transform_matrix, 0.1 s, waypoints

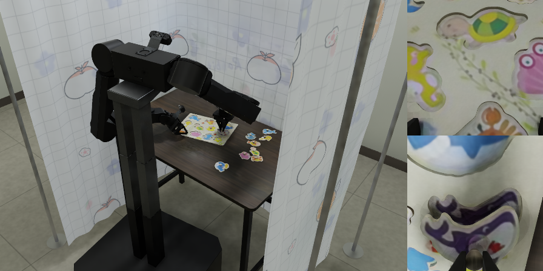R 537 -119 40, -12 1 -99, 11 -99 -3, 11. L 459 80 19, 60 -39 -69, -56 -83 -1, 81. Base. Camera -1027 -971 1217, 70 43 -56, 53 -85 0
right matrix: 0.987 0.107 -0.120 0.537 0.109 -0.994 0.013 -0.119 -0.118 -0.026 -0.993 0.040; gripper: 0.011
left matrix: 0.571 -0.555 0.605 0.459 -0.393 -0.831 -0.393 0.080 0.721 -0.013 -0.693 0.019; gripper: 0.081
base: 0.000 0.000 0.000

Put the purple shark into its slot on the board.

right matrix: 0.986 0.118 -0.122 0.541 0.121 -0.993 0.016 -0.122 -0.119 -0.030 -0.992 0.035; gripper: 0.000
left matrix: 0.592 -0.555 0.584 0.451 -0.400 -0.832 -0.384 0.083 0.699 -0.006 -0.715 0.009; gripper: 0.080
